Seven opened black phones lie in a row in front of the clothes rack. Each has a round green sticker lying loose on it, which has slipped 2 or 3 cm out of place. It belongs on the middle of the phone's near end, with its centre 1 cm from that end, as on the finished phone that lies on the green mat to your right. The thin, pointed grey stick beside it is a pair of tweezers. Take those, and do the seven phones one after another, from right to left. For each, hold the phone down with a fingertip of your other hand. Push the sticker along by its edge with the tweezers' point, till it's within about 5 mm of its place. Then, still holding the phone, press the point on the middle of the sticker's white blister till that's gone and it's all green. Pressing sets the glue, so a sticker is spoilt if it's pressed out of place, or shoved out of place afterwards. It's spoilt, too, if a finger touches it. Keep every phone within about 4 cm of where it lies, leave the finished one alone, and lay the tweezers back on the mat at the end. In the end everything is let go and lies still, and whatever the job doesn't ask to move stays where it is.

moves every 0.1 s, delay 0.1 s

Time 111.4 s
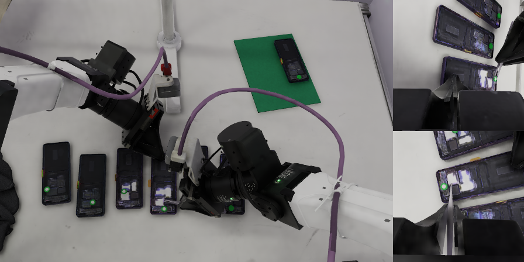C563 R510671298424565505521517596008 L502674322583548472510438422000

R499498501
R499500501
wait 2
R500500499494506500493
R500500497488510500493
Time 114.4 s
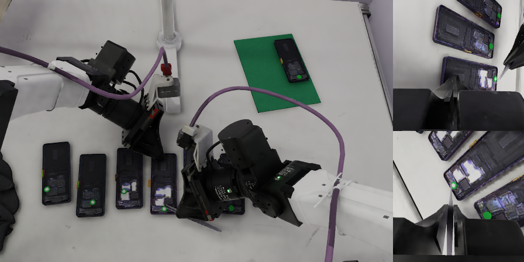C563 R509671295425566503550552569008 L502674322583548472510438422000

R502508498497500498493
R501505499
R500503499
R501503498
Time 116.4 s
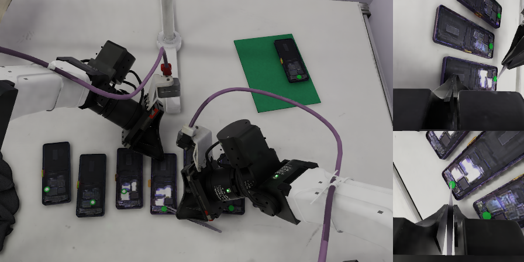C563 R509671296425566502549553569008 L502674322583548472510438422000

R491479505506498508493 L503474505507500497500
R492485503504498506493 L502471505508500496500
R492486503504498506493 L503468506508500496500
R493486503504498506493 L504466506509500495500
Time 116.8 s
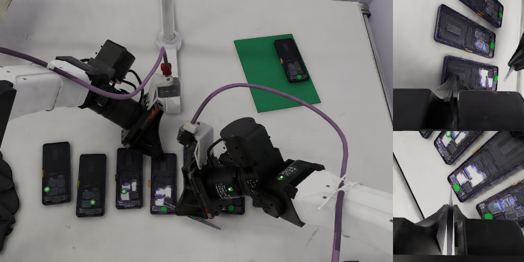C563 R508668296423564504548552571008 L502674323582550473511439422000

R493486503504498506493 L504467505508501494500
R494489502503498505493 L505467504507501493500
R496493502502499503493 L506467503506501493500
R498498501 L506467502506501493500
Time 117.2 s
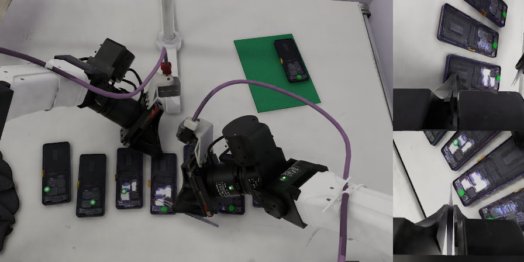C563 R507665297420560505544552573008 L501674323581552474513441421000

L506467503506501492500
L506467503506501492500
L506468503506502492500
L507472502505502493500
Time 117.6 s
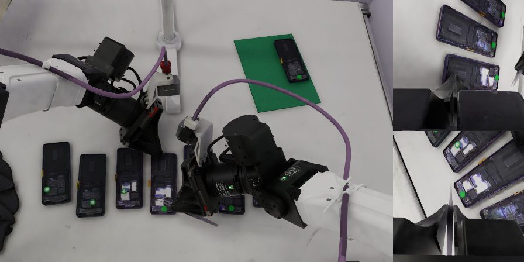C563 R506664297420559505543552573008 L501672323582552476513442419000

L506480501503502494500
L505488500500502495500
L504495499499501496500
L503497500
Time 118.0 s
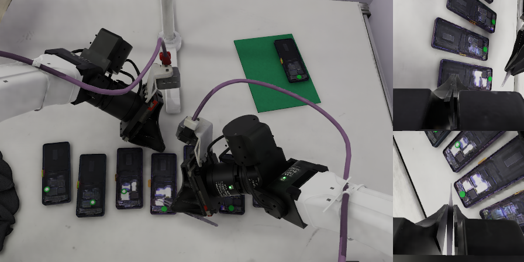C563 R506664297420559505543552573008 L502667324584549477510444417000

L502499501
hold
hold
hold
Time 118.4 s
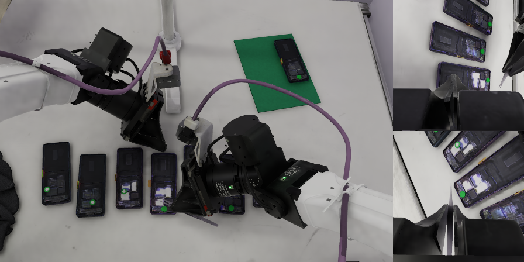C563 R506664297420559505543552573008 L503666324585547476508444417000

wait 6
R503494502501502499493
R506488505503504498493
R516476520507509497493
R524466536511513496493
R529469546511514496493
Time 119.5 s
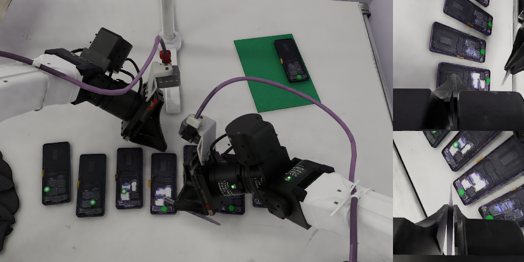C563 R508661299421560510547550573008 L503666324585547476508444417000

R531479546510513494493
R531492540508511493493
R524499526505507493493
R522499529506506494493
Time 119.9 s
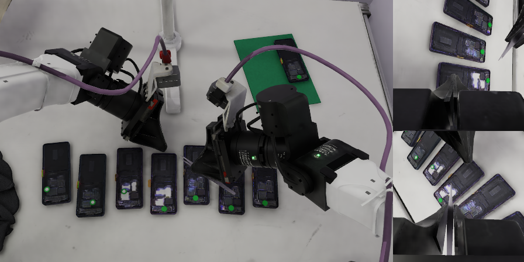C563 R516653313425560528559541570008 L503666324585547476508444417000

R522498534507506494493
R525497541508508495493
R521497534507507495493
R520498534508507495493
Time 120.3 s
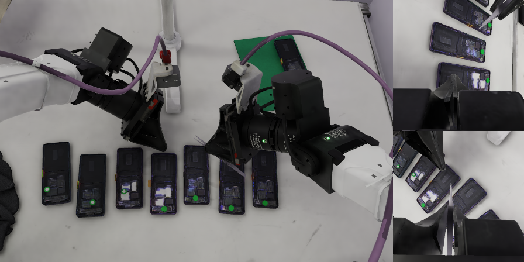C563 R522652323430561536566536566008 L503666324585547476508444417000

R520497537508507495493
R524497544509509495493
R521496538509507496493
R520495539511507496493
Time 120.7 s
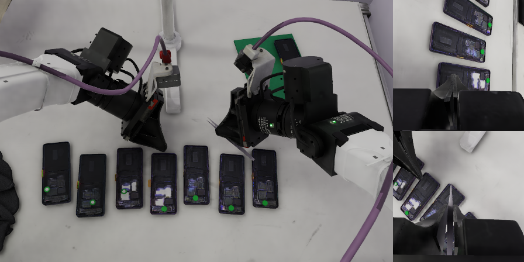C563 R528652332435562544572531562008 L503666324585547476508444417000

R520495541511507496493
R523495549512509496493
R520495542511507497493
R520495542512507496493
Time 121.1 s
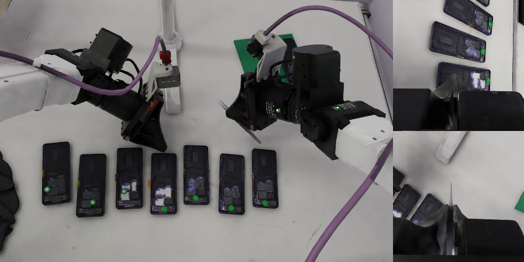C563 R533652342441562552578525558008 L503666324585547476508444418000

R520494543512508496493
R523494550513509496493
R521494543512508496493
R522494543512508496493
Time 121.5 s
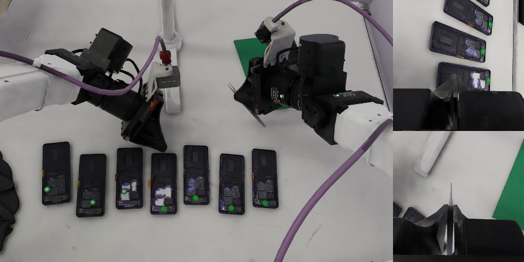C563 R538653353447559560582520553008 L503666324585547476508444418000

R522494544512509495493
R525495551513510495493
R522495543512509496493
R524497542512509496493
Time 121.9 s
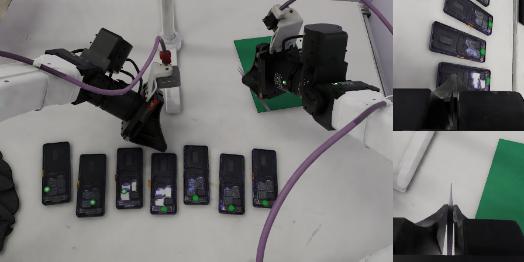C563 R543654364453557568587514548008 L503666324585547476508444418000

R524496543512509495493
R526496551513510495493
R523495543512509495493
R524499542512509495493
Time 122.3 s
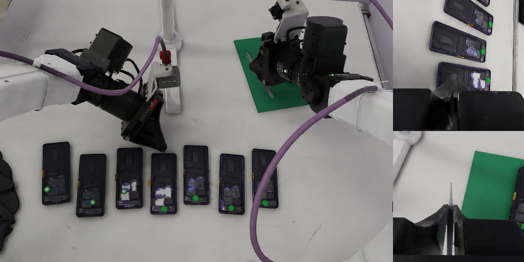C563 R548657374460554574590509542008 L503666324585547476508444417000

R524501542513510495493
R526503547514510495493
R524506540511509496493
R521506531509506496493
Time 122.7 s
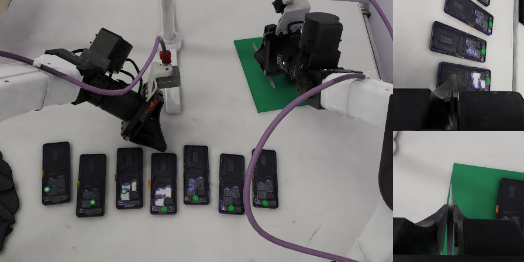C563 R553661384468550580594504535008 L503666324585547476508444417000

R515506520506504497493
R511508514504502497493
R509512509502502497493
R509513507501502497493
